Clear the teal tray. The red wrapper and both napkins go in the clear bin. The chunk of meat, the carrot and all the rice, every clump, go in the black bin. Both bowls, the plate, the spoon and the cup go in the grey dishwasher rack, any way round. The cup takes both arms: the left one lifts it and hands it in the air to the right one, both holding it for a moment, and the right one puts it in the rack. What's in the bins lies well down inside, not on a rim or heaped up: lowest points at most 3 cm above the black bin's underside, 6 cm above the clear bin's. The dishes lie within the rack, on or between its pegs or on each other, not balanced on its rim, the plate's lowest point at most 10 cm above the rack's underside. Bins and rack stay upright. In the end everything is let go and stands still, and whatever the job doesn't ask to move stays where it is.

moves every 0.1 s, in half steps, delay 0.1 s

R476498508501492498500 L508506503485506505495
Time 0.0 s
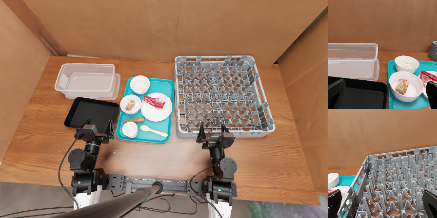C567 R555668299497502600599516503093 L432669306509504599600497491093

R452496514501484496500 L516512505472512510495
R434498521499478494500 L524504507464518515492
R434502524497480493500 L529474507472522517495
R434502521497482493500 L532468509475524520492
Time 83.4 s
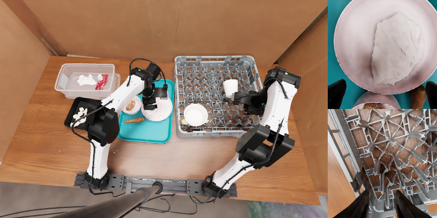C567 R598676318497600500526501596028 L486700341513599503511501401092

L519540479491510499500
L519536479491510499500
L520532480493510500500
L520530480493510500500
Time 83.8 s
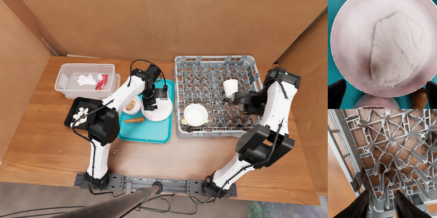C567 R598676318497600500526501596028 L486701341512599502511501401092

L519530479491510499500
L518530480491510499500
L514526483494508498500
L509516489497504498500
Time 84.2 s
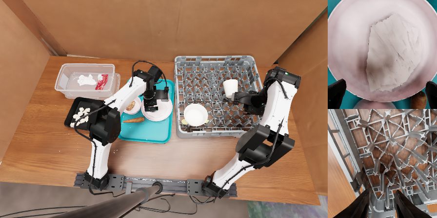C567 R598676318497600500526501596028 L488705339512599499508498400092

L505504496
hold
hold
hold
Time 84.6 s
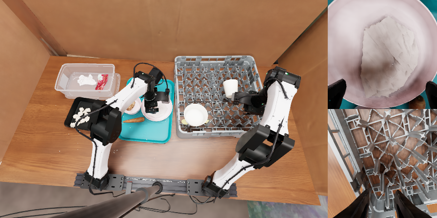C567 R598676318497600500526501596028 L488705338513599498507497400092

hold
L499522502500504500500
L497546501500508500500
L494560494498508503500
L489560491495506504500
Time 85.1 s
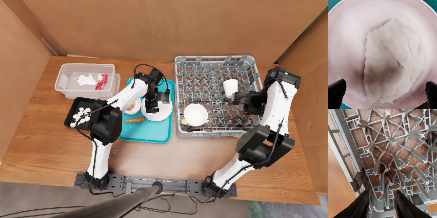C567 R598676318497600500526501596028 L489710339514599499504499400092

L492546494
L493534496
L494526498
L492520497
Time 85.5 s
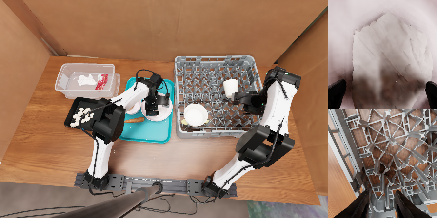C567 R598676318497600500526501596028 L489716339514599498502498400092

L492516497
L492510497
L494508498
L494506498
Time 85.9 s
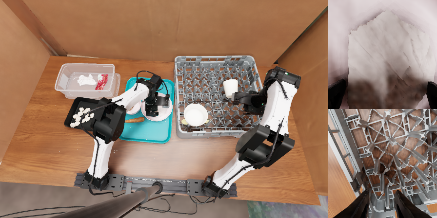C567 R598676318497600500526501596028 L489718338514599498502498400092

L494508498
L494508498
L494508498
L494508498
L494506498499498502460
L494506498499498502460
L493506500501498503460
L496506499499500502460
